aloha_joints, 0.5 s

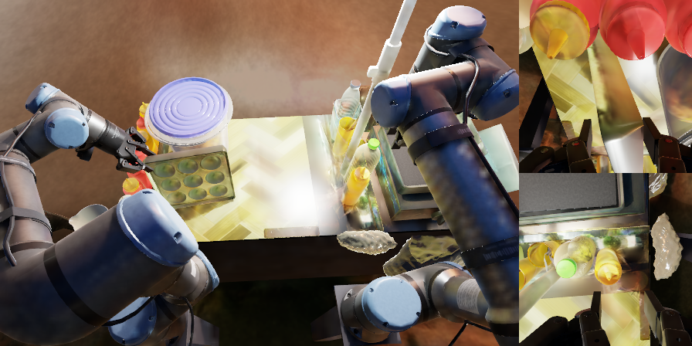R joints -78 -71 -101 -99 90 104, 365 -354 359, -3 0 -100, -100 5 3, 41. L joints -54 -83 -111 -96 67 -51, 414 311 234, -3 -51 -86, 100 0 -3, 48. Camera -85 -7 984, 51 0 -86, -5 -100 -2
[-0.936, -1.454, -1.932, -1.681, 1.175, -0.882, 0.55, -1.355, -1.242, -1.762, -1.732, 1.574, 1.822, 0.47]

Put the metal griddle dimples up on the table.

[-0.936, -1.455, -1.932, -1.679, 1.175, -0.881, 0.55, -0.849, -1.301, -1.693, -1.746, 1.590, 2.315, 0.60]
